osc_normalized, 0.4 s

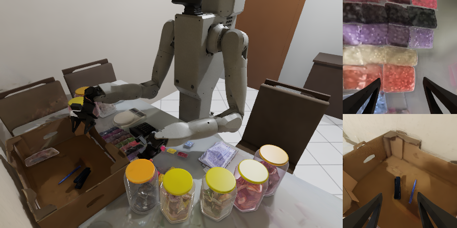R 766 -152 238, 73 47 -50, 54 -84 0, 58. L 551 76 37, -1 -42 -91, -100 0 1, 74. Camera 1000 658 828, -62 -55 -57, -67 75 0

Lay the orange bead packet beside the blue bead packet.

[0.000, 0.000, 0.000, 0.000, 0.000, 0.000, -0.32, -0.014, -0.023, -0.110, 0.000, 0.005, 0.000, -0.67]
